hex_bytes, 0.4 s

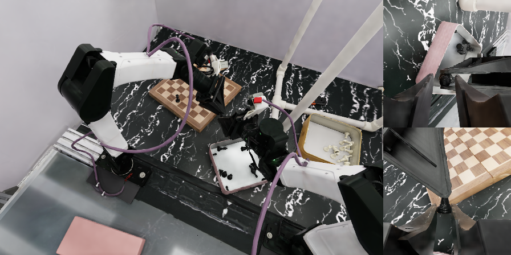R 114 590 369, -50 17 85, 84 33 43, 18. L 102 579 400, 76 64 -16, 53 -74 -42, 28. Camera 712, 1 87 49, 100 -1 0

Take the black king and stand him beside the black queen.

7F58027FD7FD7F6801DE78018077FC8087F77EDF27
